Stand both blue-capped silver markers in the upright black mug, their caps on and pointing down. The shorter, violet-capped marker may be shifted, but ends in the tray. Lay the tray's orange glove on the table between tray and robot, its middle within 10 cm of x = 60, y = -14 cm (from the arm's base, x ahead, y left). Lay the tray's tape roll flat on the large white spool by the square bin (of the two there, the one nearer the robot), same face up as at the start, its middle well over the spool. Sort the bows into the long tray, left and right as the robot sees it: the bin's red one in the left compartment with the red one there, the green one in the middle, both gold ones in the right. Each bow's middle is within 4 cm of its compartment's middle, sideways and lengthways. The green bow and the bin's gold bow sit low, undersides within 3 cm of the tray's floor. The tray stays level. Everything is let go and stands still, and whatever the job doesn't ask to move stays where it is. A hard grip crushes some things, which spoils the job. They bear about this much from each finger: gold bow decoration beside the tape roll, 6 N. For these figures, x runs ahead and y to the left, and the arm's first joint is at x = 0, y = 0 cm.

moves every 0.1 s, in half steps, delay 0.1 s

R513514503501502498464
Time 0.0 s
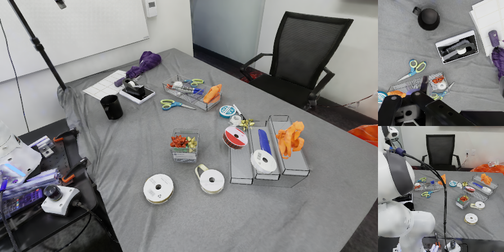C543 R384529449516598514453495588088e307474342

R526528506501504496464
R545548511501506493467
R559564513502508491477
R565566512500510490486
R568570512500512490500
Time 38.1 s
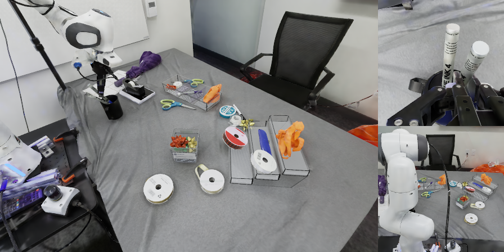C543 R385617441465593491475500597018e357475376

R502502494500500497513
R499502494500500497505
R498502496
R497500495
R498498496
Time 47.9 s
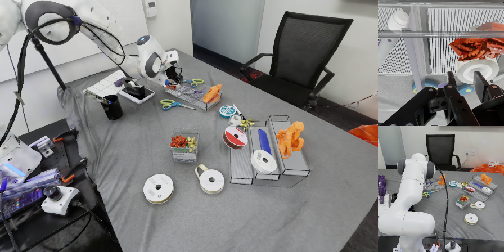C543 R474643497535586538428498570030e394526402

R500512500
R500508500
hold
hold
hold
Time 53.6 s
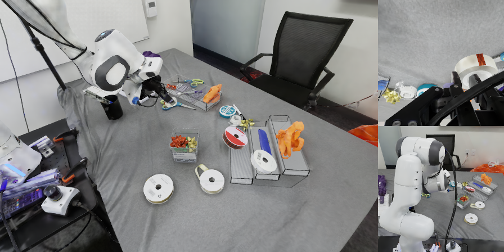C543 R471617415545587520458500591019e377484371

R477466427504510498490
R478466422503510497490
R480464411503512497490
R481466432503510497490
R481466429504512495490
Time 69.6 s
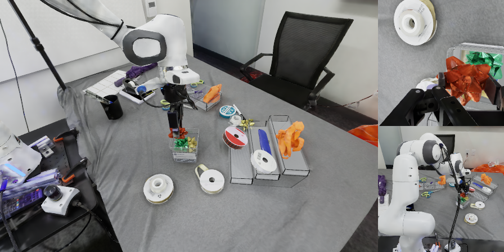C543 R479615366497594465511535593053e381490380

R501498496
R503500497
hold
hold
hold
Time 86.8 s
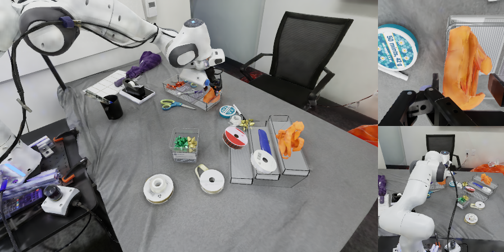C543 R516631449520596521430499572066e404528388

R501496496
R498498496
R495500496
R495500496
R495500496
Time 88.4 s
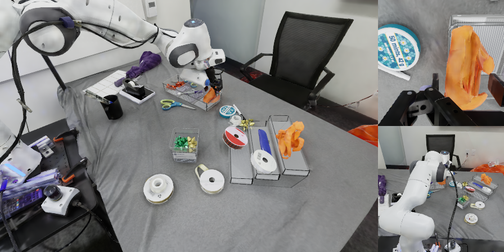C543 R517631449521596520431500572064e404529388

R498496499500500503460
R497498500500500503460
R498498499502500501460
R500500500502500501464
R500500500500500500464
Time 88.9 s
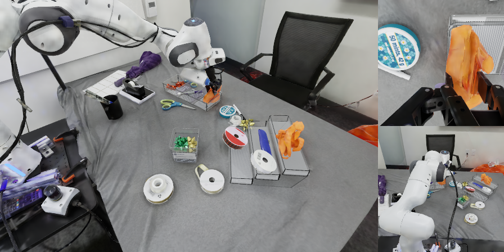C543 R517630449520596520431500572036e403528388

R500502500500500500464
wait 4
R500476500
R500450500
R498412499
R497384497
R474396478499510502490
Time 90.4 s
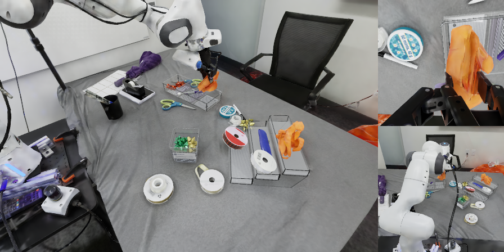C543 R511611445521596518439498579036e397511385

R417504434498534496490
R414500431498532496490
R411496432498532496490
R431492445499524494490
R434492448499532494490
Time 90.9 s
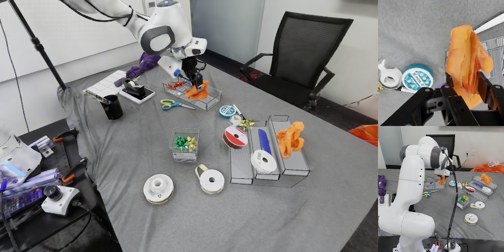C543 R497614434523597513456499590036e388498384

R434496445499540494490
R429500441499544494490
R425502440499544494490
R429500444501538493490
R431498443501538493490
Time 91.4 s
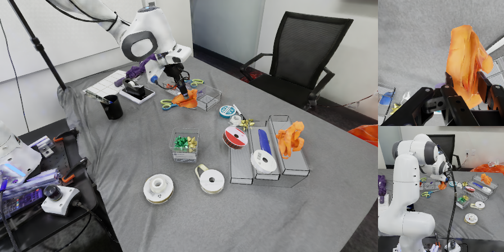C543 R484616424525597505480500598036e379490383

R429498441501538493490
R434496445502536494490
R432496447502536494490
R432496447502536494490
R436496449501534493490
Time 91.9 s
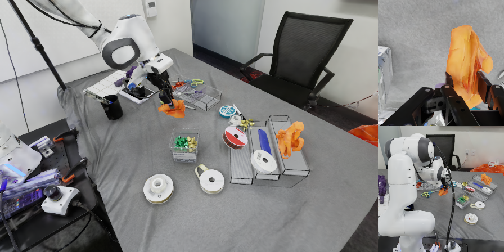C543 R470619412525597498504501600036e371484383

R445496457504534493490
R454498465504536493490
R469510474504526493490
R483518486504514493490
R494522492504506493490
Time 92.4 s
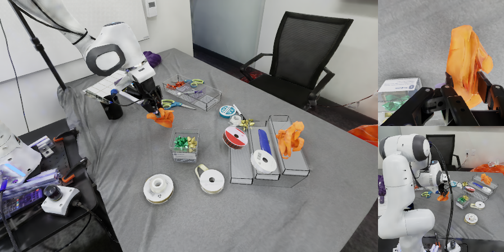C543 R458622404524597492525501597036e366481383

R504520495501502493490
R514514499501500493490
R522514502501500493490
R525514505502500491490
R525516508502500491490
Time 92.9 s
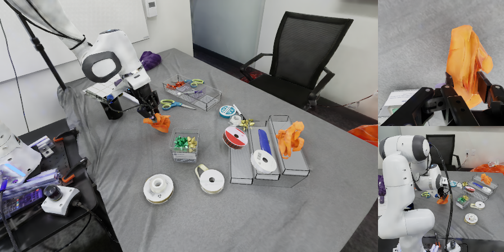C543 R455626402524597492527501596036e366482384

R525518508501500493490
R526518509502500494490
R528516510502500494490
R529510509504500493490
R532504508504500493490
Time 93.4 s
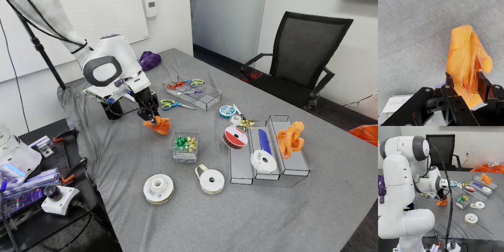C543 R454630402524597492526502596035e368483386

R532500508504500493490
R532498508502500494490
R532496508502500494490
R530496507502500494490
R528498507
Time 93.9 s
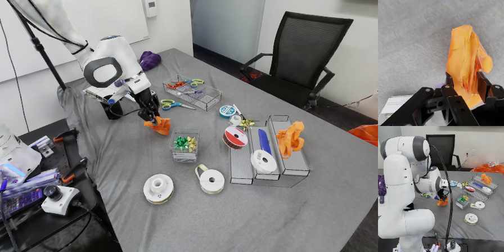C543 R455630402525596492527501596035e368484386

R520500504
R513502503
R506502499
hold
hold
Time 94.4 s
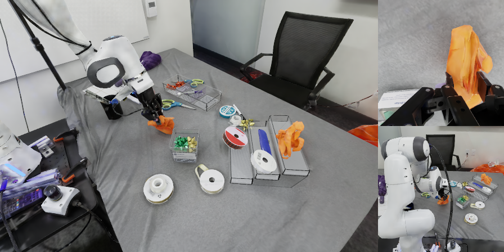C543 R458630403527596493527500596035e370485387

hold
hold
hold
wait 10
R497498500500500500537
R497498500500500500537
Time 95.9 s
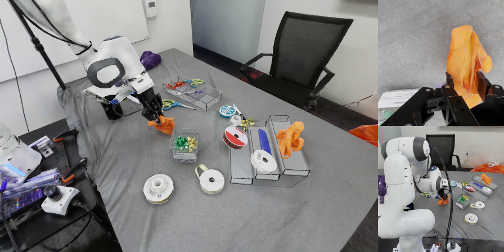C543 R458630403527596493526500596035e370485387

R497498500500500500537
R497498500500500500529
R497498500500500500520
R499498502500500500511
hold
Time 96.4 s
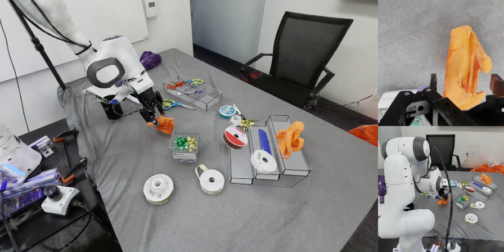C543 R458630403527596493527500596071e370485387

hold
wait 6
R494482501
R490462502
R483440502500500500485
R477424502499502502485
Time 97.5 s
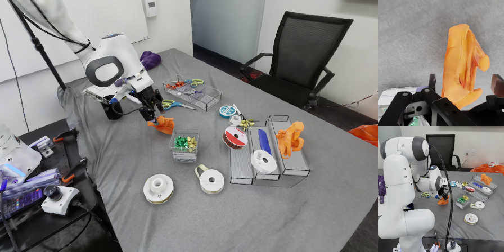C543 R458628403528596493526499597071e368484386

R498430480501500506488
R522442458502500510500
R531462453502498510500
R548478441503496513500
R561490442503494515500
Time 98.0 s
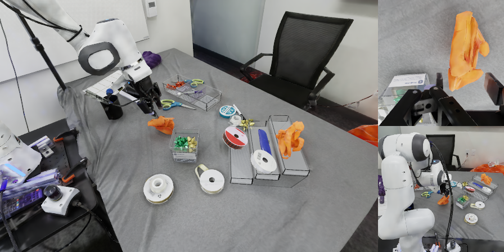C543 R459617399525597494525500597057e363479379

R567498444502492517500
R577502442502490517500
R582508438502490517500
R583514441502492517500
R585516441500492516500
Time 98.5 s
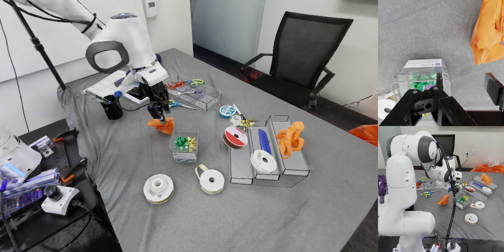C543 R469614386516599497520500598057e369480374

R586518444500492516500
R582520448501492514500
R566520464501494511500
R560522469502496510500
R552520475502496510500
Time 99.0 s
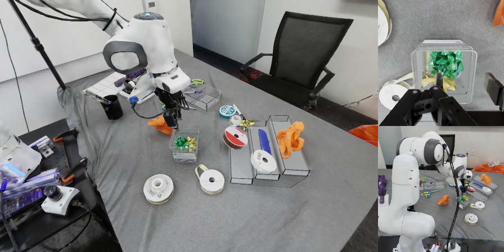C543 R480614376508600498515500599057e377484372

R549520476502496510500
R545518477501498508500
R541518479502498507500
R537518484502498507500
R529518490
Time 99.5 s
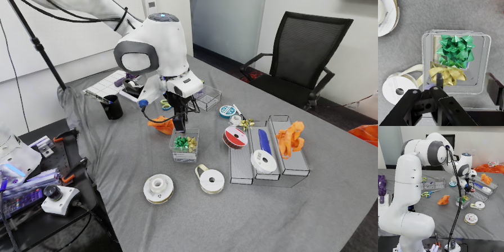C543 R485614371504600499513500599057e382488372

R528518492
R526518490
R527518489502500504500
R526518488502500507500
R523518491
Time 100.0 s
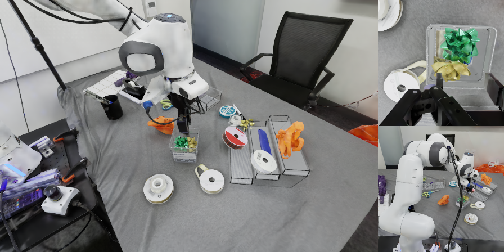C543 R488614369503600499512500599057e384490371

R521518494
R518518497
R516518500
R513518500
R513516497
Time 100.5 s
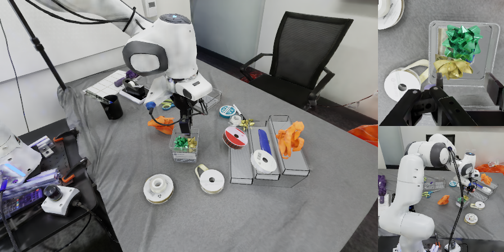C543 R489615368501600500512500599057e386491371

R510510498
R507504498
hold
hold
R496496502
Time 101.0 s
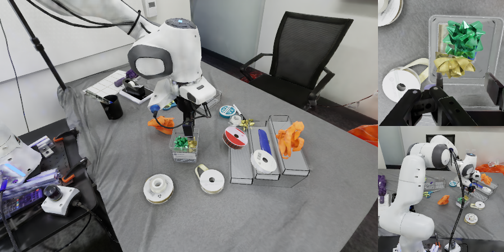C543 R491617368500600500512500599057e388493371

R496498502
R494498501
R494498501
R494498501
R494498501
R494498501
R494498501
R494498501
R494498501
R496498499
R497498500
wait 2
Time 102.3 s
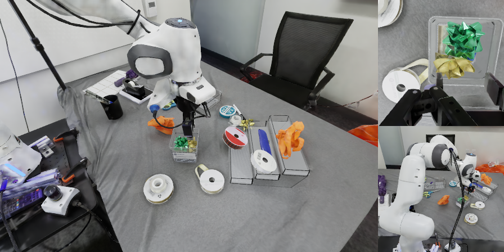C543 R491617368500600500512500599057e388493371

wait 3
R502518501
R501538498
R503554500
R508566496500502497500
R512568495
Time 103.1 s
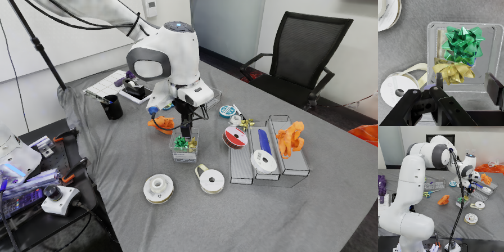C543 R489620369499600501513500599057e388493371

R515564494
R518546494
R518530494
R521516494
R521510494
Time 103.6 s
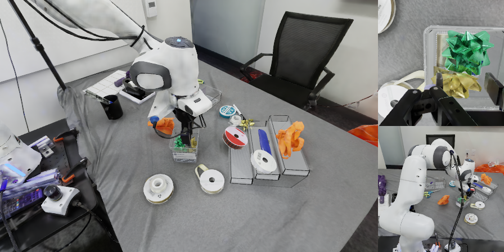C543 R488627369499600500514500599057e391497372

R521510497
R520510501
R519510505
R516510508
R512508510
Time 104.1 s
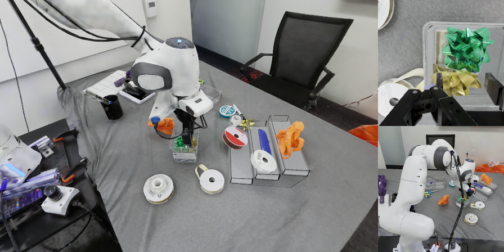C543 R489628369500600500513500599057e392497372

R512508510
R510508503
R508508499
R508508491
R507510485
R507516488
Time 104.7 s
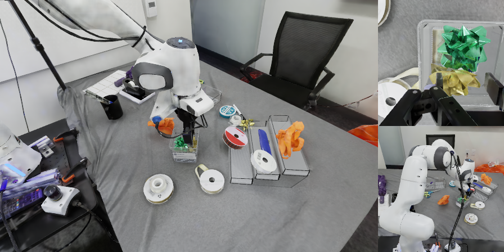C543 R490628370500600501513499599057e392498372

R506520489
R507522495
R507524498
R507524498
R508524499
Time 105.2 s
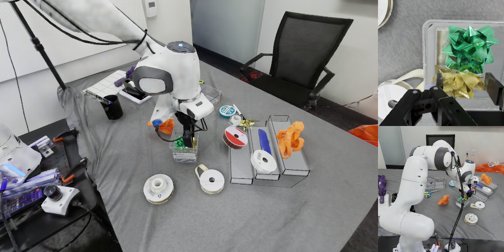C543 R490630368500600500514500599057e393499372

R508520499
R508514499
R508510499
R508508499
R510506500
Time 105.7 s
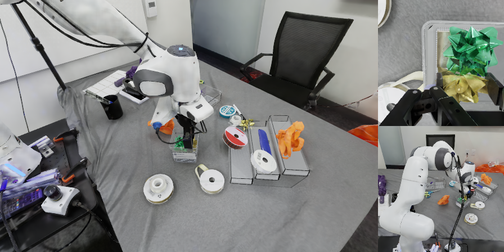C543 R490632368500600500514500599057e394500372

R510506500
R508506499
R506506499
R503504500
hold
hold
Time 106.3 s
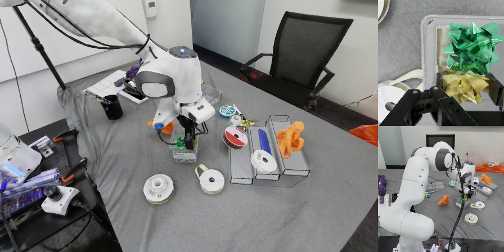C543 R491633368501600500513500599057e395501372

hold
hold
R498498499500500500460
R498498499500500500460
R498498499500500500460
R497498500500500500460
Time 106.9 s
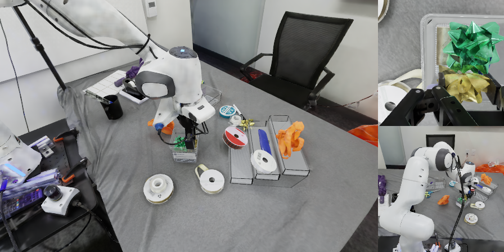C543 R491633368501600500513500599053e395501372

R497498500500500500460
R497498500500500500460
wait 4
R497476500
R497454500
R497420500
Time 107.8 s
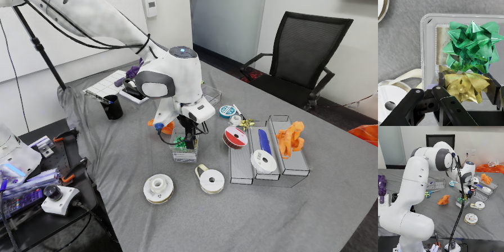C543 R491633368501600500513499599053e394500372

R494394498
R488380495
R484378494
R481414495495500503490
R481452495493502505490
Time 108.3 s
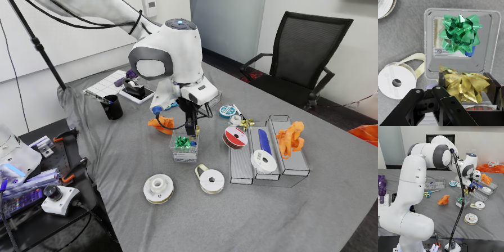C543 R493615369503600503512497599053e389493370

R478486495493504505490
R478502492492504506490
R479504493492504506490
R482502493493504505490
R488498495495504503490
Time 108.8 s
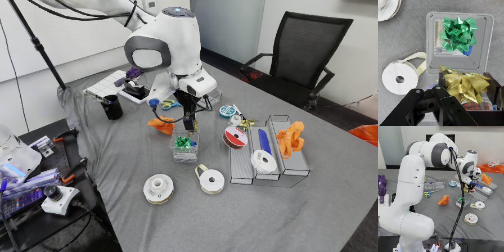C543 R492611369502600502512498599052e386491370

R493498496
R496496499
R498496499
hold
hold
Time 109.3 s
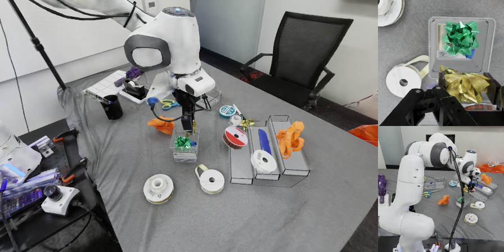C543 R491611368501600500514500599052e386491371

R504498524503492497490
R509500546504486493490
R514500574505478488490
R521502590507472482490
R523504597508470481490
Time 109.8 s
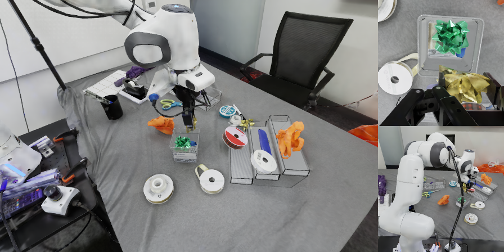C543 R492610375503600501509499600052e385490372

R525508596507472482490
R526510594507474482490
R526510594508474484490
R524512569506480487490
R526518563508474484490
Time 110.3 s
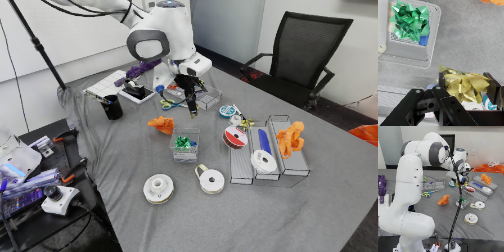C543 R494610393512599505493496600052e384491375

R530522564511466478490
R533528576510462475490
R532532586512464476490
R533532589511466478490
R534532591511468478490
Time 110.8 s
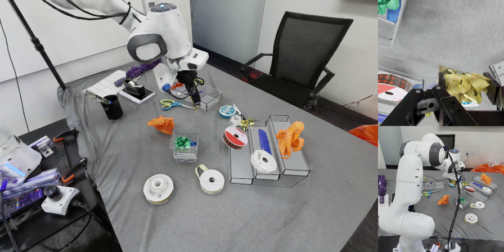C543 R497612407521597512473494596052e385492377

R538532589511468478490
R541530591511468478490
R540526562510478485490
R543524564510478485490
R546524569510476482490
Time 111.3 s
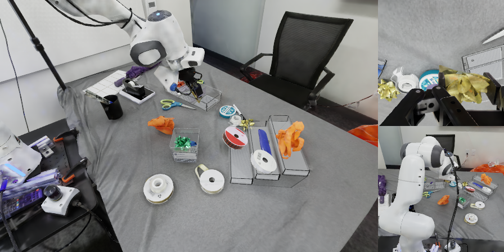C543 R498615423528594520455494589052e387496380

R549526585511472481490
R543524564510480485490
R545526568511480483490
R548526571511476481490
R549528585512472479490
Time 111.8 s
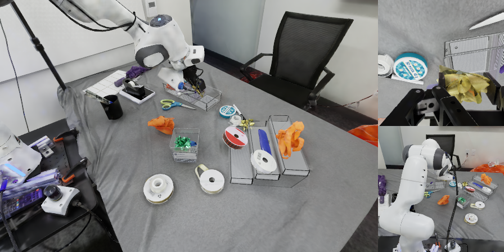C543 R501618436532590528442495581052e391500381

R544526563511480483490
R543528554510480482490
R544526550511476481490
R543546549510482482490
R544562544507490488490
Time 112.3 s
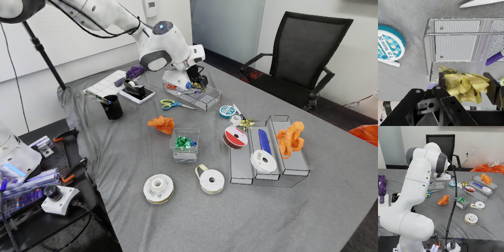C543 R503621449535586537430498571052e396507381

R540560530506496492490
R537562518505498494490
R535558511504498493490
R533554504504500493490
R532550503504500493490
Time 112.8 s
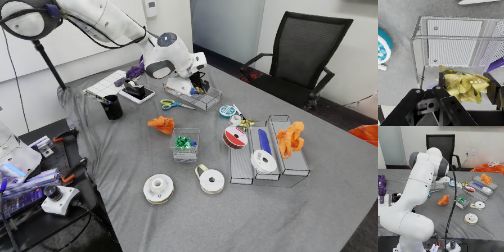C543 R505630453534585539427498568052e400515382

R529540503504500493490
R527534502504500493490
R526530500504500493490
R527530499504500493490
R525530498504500493490
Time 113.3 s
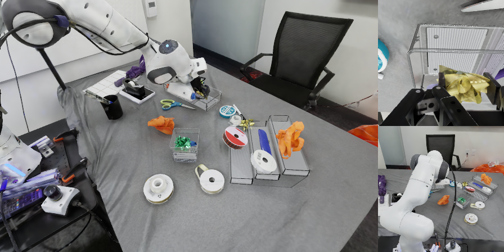C543 R505636454535585539427498568052e402520383

R525530498505500494490
R525528498504500495490
R527522496504502495490
R525516495502502494490
R525512495502502494490
